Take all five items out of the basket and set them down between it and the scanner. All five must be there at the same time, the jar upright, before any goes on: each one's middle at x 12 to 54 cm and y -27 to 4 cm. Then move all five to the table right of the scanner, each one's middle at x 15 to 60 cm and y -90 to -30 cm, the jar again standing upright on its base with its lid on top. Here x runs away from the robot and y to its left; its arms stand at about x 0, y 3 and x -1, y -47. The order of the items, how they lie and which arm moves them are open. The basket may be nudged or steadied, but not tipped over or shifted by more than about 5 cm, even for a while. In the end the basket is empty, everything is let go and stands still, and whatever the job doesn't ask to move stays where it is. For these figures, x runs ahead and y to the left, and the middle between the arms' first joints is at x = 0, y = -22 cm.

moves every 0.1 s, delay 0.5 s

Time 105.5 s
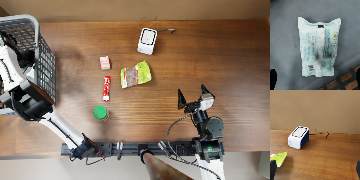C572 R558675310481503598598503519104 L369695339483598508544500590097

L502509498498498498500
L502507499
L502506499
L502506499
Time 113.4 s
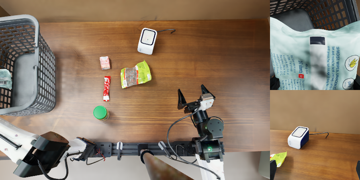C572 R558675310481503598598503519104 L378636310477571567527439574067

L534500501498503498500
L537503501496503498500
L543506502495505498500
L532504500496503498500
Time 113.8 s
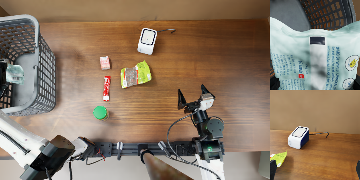C572 R558675310481503598598503519104 L390635313485572568530438572067

L531506497495502498500
L534509497494503499500
L541511497493505499500
L529507496495502499500
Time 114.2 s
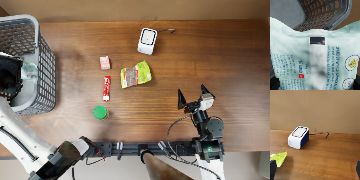C572 R558675310481503598598503519104 L403635315491573568536439571067

L528509494495502500500
L531513493493503500500
L538515493492505500500
L527510494494502500500
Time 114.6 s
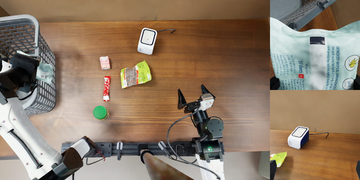C572 R558675310481503598598503519104 L415637316497576564541442570067

L525512492494501501500
L528516491492502501500
L534519489491504501500
L521513492493501501500
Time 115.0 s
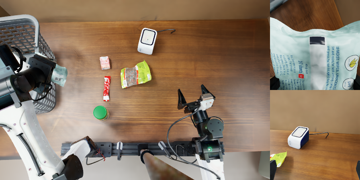C572 R558675310481503598598503519104 L428641315503580560547446569067

L519515492493500502500
L523518491492501502500
L531523490491503502500
L520517492493501502500
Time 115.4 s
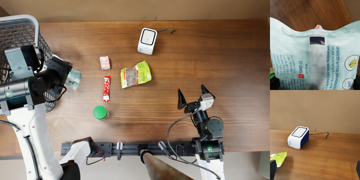C572 R558675310481503598598503519104 L439645314507584554554451569067

L518518492493500502500
L521520493492500503500
L528525492490501503500
L520520495492499503500
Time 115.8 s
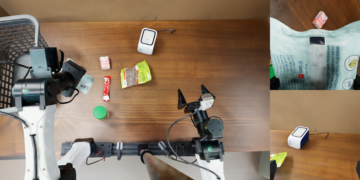C572 R558675310481503598598503519104 L449651312510588547559457568067

L519524496491498503500
L521527496490499504500
L527531495489500505500
L519525498492499504500
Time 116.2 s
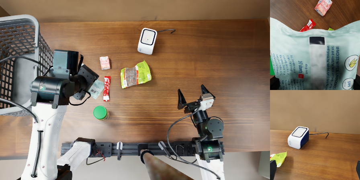C572 R558675310481503598598503519104 L458657309511591540564463567067

L519524498493498505500
L521526496494498506500
L526531495492500506500
L518526496493498506500
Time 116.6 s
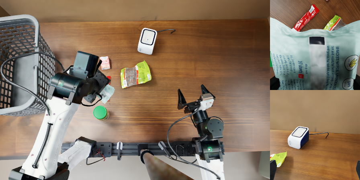C572 R558675310481503598598503519104 L467665306510595529568472567067

L518525496495498506500
L521527495496499507500
L525532493495500508500
L518526495495499507500
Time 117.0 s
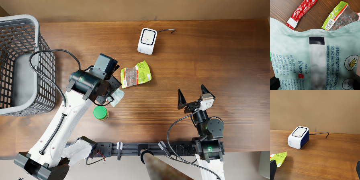C572 R558675310481503598598503519104 L476673304508597522572479566067

L517526494497499507500
L520527493499500507500
L525532490499501508500
L517526493498500508500
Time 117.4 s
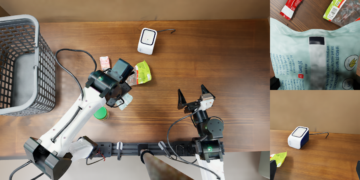C572 R558675310481503598598503519104 L484681302504599516575487565067

L515527493500500508500
L517528493501500507500
L521534489501502508500
L514528492500500508500
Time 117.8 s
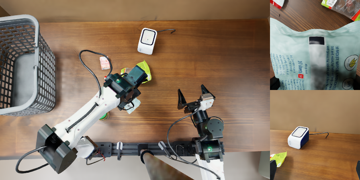C572 R558675310481503598598503519104 L493689300500599513578492561067

L511530492501500507500
L511532493503500506500
L510536491502501506500
L506532491501500507500
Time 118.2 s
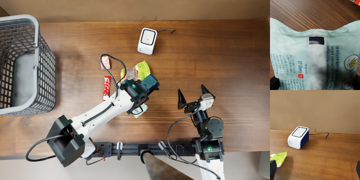C572 R558675310481503598598503519104 L500698296497599513582495558067

L501528496501499506500
L499524499502498505500
L496522499502498505500
L495519499501498505500
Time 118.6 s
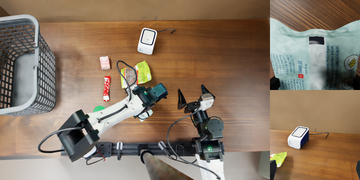C572 R558675310481503598598503519104 L507707293494599514584497555067

L495517499501499504500
L496515499501499504500
L495515499501499504500
L496515499501499504500
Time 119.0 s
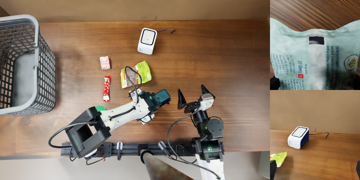C572 R558675310481503598598503519104 L508714292493599514584498554067

L495515499501499504500
L495512499501499504500
L495509499501499504500
L496506500501499504500
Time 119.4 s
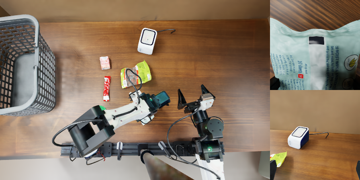C572 R558675310481503598598503519104 L508718292493599515584498554067

L496506500501499504500
L496506500501499504500
L496506500501499504500
L497504500501499503500
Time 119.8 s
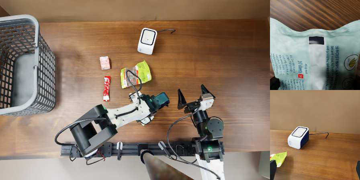C572 R558675310481503598598503519104 L508720292492599515584498554067

L498502501
hold
hold
hold
hold
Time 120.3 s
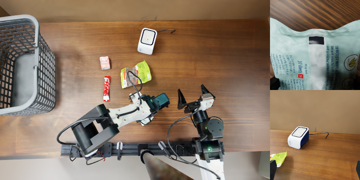C572 R558675310481503598598503519104 L507722291490598515584500554067

hold
L501500500500500500532
L501500500500500500532
L501499500500500500516
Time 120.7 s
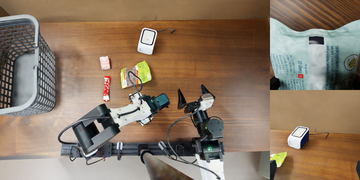C572 R558675310481503598598503519104 L507722292489598516584501555067

hold
hold
hold
R498501500498499500494 L503489499501501497500
R497502500496499499494 L504479498503501494500
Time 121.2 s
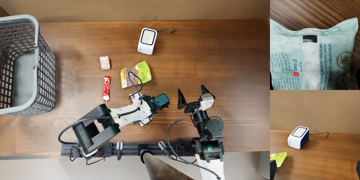C572 R558675310481503598598503519104 L507722292489598516584501555098

R494503500493498499500 L503465498505504490500
R492500500492497498500 L500453499507507487500
R494494500495498499500 L496461498506507490500
R492495501494498498500 L486469502505513494500
R490498501491498497500 L476474506504518498500
R493497501493498497500 L478480505503517500500
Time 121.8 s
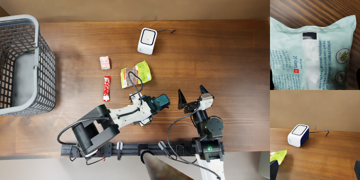C572 R557678310480509597598504520099 L508718292493598518584496554098

R493496501492499497500 L474483511503518501495
R489497500489497496500 L468489513502520504495
R489496501491497496500 L470492511501518504491
R490497501491498496500 L469494512501518505491
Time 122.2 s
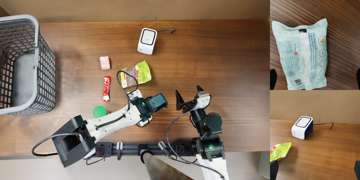C572 R554680310475519595597504524099 L507706292504597526588484545098

R488499501489497496500 L466499513499517506491
R487499501488497496500 L463501513498516506491
R486498501489497496500 L463502513497516506491
R485498500489497496500 L463503513497516505491
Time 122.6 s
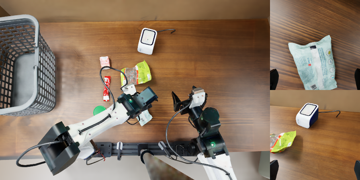C572 R550682309473533590596504528099 L498701298506596529593485532090

R485499501488497496500 L461505514496515505491
R484499501488497495500 L462507515496515504491
R483499500489497495500 L463509516495516504491
R483499500489497496500 L465511517494516503493
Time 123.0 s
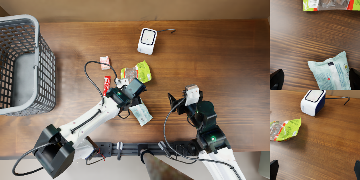C572 R546685308470548582595503532099 L487701304502596527597491522076

R482500499488498495500 L467511520496516502500
R480502499487498495500 L470507526498517500500
R481501499489498495500 L476502528500516499500
R478502498487498495500 L488498521502513498500
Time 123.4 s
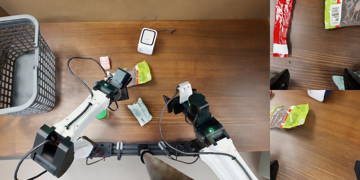C572 R540688307470564571592502538099 L474702310499597524599498514063

R474505495485497493500 L498495514503510497500
R469508493483497492500 L503493509503507496500
R468509491482497491500 L502493508503504496500
R467510490482498490500 L502493509503502496500
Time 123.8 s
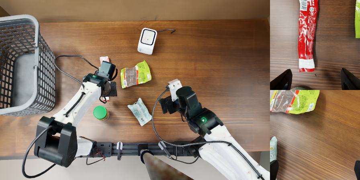C572 R534692305472578556590501543099 L461708316496598517600503504059

R466512488482499490500 L502494509503502496500
R467512487484499491500 L502494507503501497500
R471511487486500493500 L502496503
R475508488488500495500 L501497501
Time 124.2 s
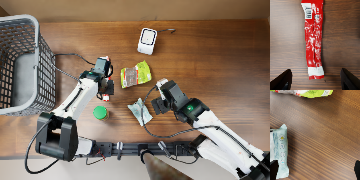C572 R526696301480591536588501548099 L460708317497598517600503496059

R481504492492501497500 L500497502
R484503492494501498500 L500497502
R485503492494500498500 L500498501
R485504492494500497500
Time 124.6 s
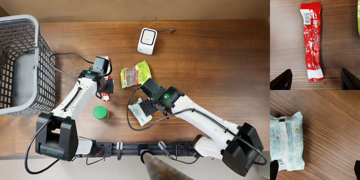C572 R517702297492598517586498552099 L461707319500598519600501495059

R487504492494500498500
R488503493495500498500
R489503493495500498500
R488503493495500498500
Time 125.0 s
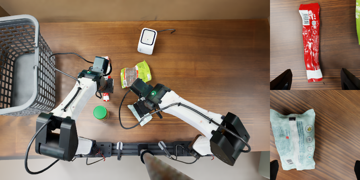C572 R513704294497599510585497552099 L461707319501598520600500495059

R489503493495500498500
R491501494496500499500
R493500496
R494499497
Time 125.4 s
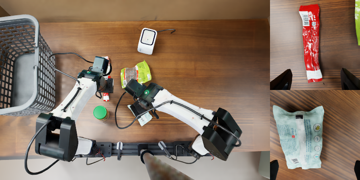C572 R510705292501600505585497553099 L461706319501598520600500495059

R495499497
R495500497
R497500498
R498500499
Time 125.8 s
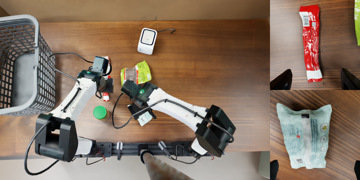C572 R509706291503600502585497553099 L461706319501598520600500495059

hold
hold
hold
hold
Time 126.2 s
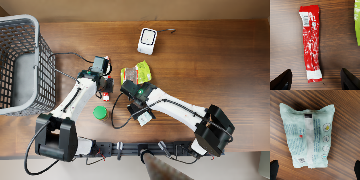C572 R508706291503600500585497553099 L461706319501598521600500495059

R496505500500498500500 L497507501499503500500
R492509500500495501500 L495512502499506500500
R491514500500495501500 L493520502498507501500
R492517501501495501500 L493527499496508501500
R496522500500496500500 L496534498495506501500
R502525498500496499500 L497535497494504501500
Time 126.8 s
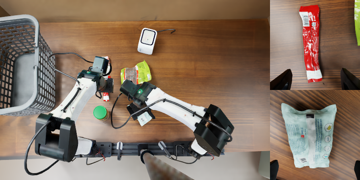C572 R507706290503600500585498553099 L461706320501598521600500495059

R507527496499497498500 L498532495494503501500
R509521495499497498500 L498524494494502501500
R508518496499497498500 L497522494495502501500
R507517496499497498500 L498521496496501501500
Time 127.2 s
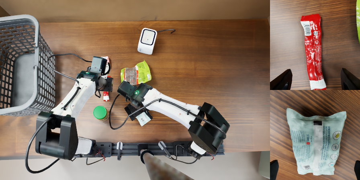C572 R503710291501600501583499555099 L460710323502597525600500490059

R507518496499498498500 L497522495495501501500
R508518495498498498500 L497521494495501501500
R508514495499498498500 L497517494495501501500
R508513495499498498500 L497517493495501501500
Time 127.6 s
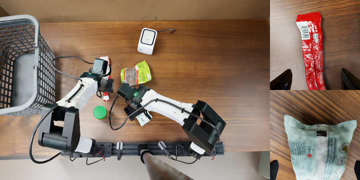C572 R503716291501600501583499555099 L460716324502597524599500489059

R508514496499498498500 L497518494495501501500
R508514496499498498500 L497518494495501501500
R508513496499498498500 L497517493495501501500
R508510496499498498500 L497515493495501501500
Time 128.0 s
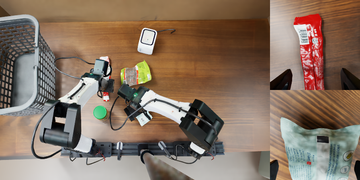C572 R503719291501600501583499556099 L460719324502597524599500489059

R508509496499498498500 L497513493495501501500
R508509496499498498500 L497513493495501500500
R508508496499498498500 L497512493496501500500
R508508496499498498500 L497512493496501501500
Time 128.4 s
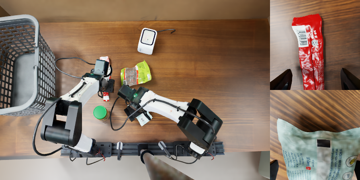C572 R503721291501600501583499556099 L460721325502597524599500489059

R506506497 L498509493496501501500
R503504499 L498506496
R502502500 L498505496
L499505496
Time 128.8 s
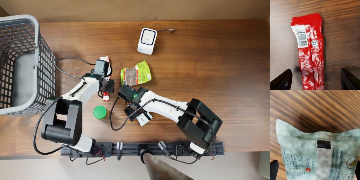C572 R504721291501600501583499556099 L460722325502597523599500489059

L499505496
L499505496
L499505497
L499505497
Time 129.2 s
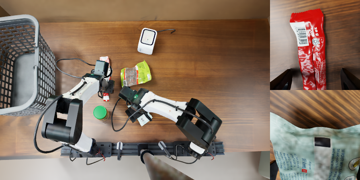C572 R505723290502600500582498557099 L460723324502598522599500488059

L499505497
L499505496
L499505497
R500499500500500500495 L499505497498500500495
R500499500500500500495 L499505497498500500495
R499499500500500500491 L500505496498500500491
R500499500500500500491 L501505496498500500491
R500499500500500500491 L502505496498500499491
R500499500500500500491 L504505496498501498491
R499499500500500500491 L505504495498501497491
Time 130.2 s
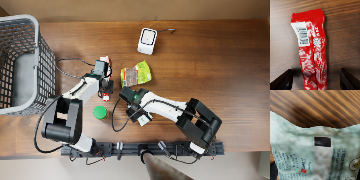C572 R505723290503600500582498557095 L459723324502598522599501488055

R500499500500500500491 L506504495497501497491
R500499501500500500491 L507505495497501497491
R500499501500500500491 L508504495498501496491
R499499500500500500491 L509504495497501496491
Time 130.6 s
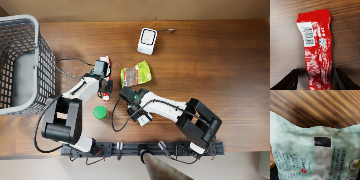C572 R505723290503600500582498557081 L458723324499598522599503488041

R499500500500500500491 L510504494497501496491
R499500501500500501491 L510504494497501496491
R499499501500500501495 L509504495497501496495
R499499500500500500495 L508504495497501496495
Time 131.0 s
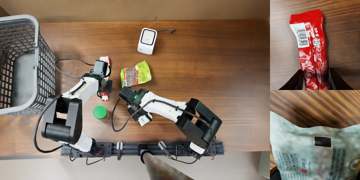C572 R505723290503600500582498557069 L457723325498597522599505489029

R499500500500500500495 L508504495497501496495
R499499501501500500506 L509504495497501496506
R499493501502500502500 L509498494499501495500
R499488501503500504500 L509492494501501495500
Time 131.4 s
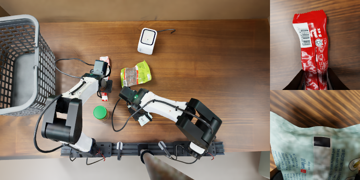C572 R505723290503600500582498557067 L457723325498597522599505489026

R499475501505500507500 L509480493506502494500
R499463501507500510500 L508468492510502494500
R499457501508500512500 L506457497514501495500
R500459500508500512500 L504450504517500496500
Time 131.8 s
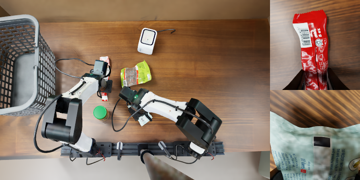C572 R505723290503600500582498557067 L457723325498597522599505489026

R502475498505500507500 L502462504513500498500
R504488497502500503500 L502477502507500499500
R505497496 L501487501504500500500
R505498496 L501488501504500500500
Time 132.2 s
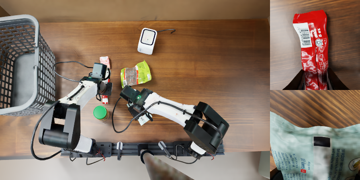C572 R503714291493600506582502557067 L458718321503596526599500488026

R504498497 L501488502504500500500
R504498497 L501487503504500500500
R503497498 L501488503504500500500
R501496499 L500491503503499500500
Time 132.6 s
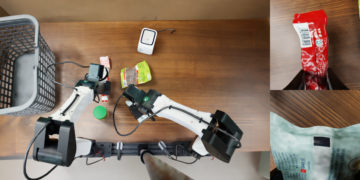C572 R503708291487599510582504558067 L459712321505594533599499488026

R500498499 L500495503
L500498502
L500498502
L501498502
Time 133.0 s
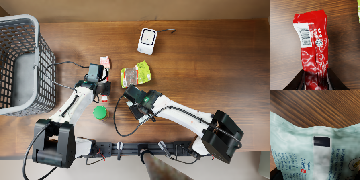C572 R504708291488599510582504558067 L459710321505594535599499488026

L501498502
L500498502
L500498502
L500498502
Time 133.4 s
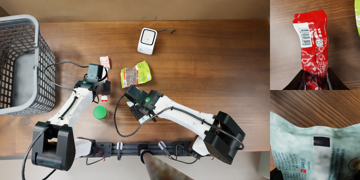C572 R504708290487599510582504558067 L459710322506593536599499488026

L500498502
L500498502
L500498502
R513499505499499498500 L508489508501502500500
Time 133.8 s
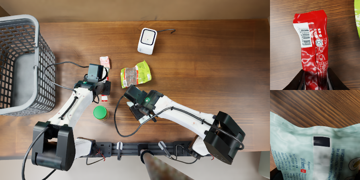C572 R504708290487599510582504558067 L459710321505593536599499488026

R526498509497498497500 L516479515500503500500
R536496513496496496500 L525474521500503500500
R538494515496494497500 L528477521499503500500
R537494514496493497500 L528483518497503500500
R538495512496492498500 L529486516496503501500
R538495511496492499500 L531487517496503501500
R539494511496492499500 L533489516496503501500
R526496507498493500500 L522496512497502500500
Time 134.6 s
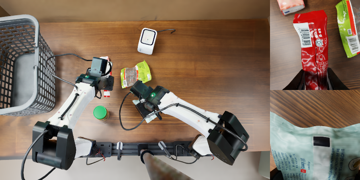C572 R515707294493600505582503557067 L466700327507593537599499483026

R526497506498493500500 L523499510497502501500
R530496506497494500500 L527500509495503502500
R539495507496495500500 L537499511495504501500
R527496506498494500500 L526502509497502501500
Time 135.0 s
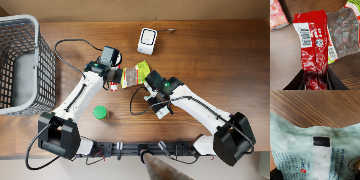C572 R529705297496600499581503558067 L477692332509594533598499478026

R526496506499494501500 L527505507497502501500
R531496505499495501500 L530506506495503502500
R540496506498496501500 L540507508495504502500
R527497504499495501500 L528509506496503502500
